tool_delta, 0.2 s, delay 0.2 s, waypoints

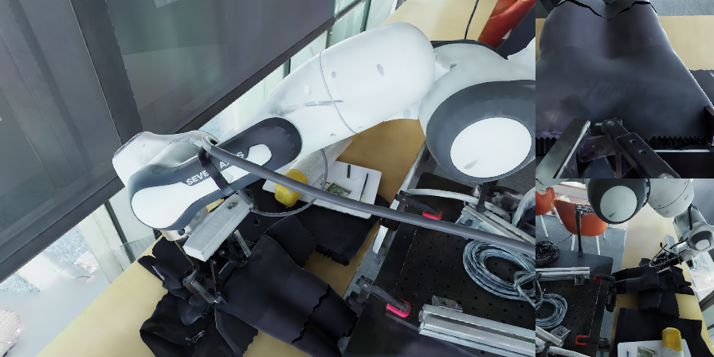R -59 655 364, 49 82 -31, -53 0 -85, 68. Camera 747, 0 69 72, 100 0 0

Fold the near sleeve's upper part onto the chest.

R532500457500500499499
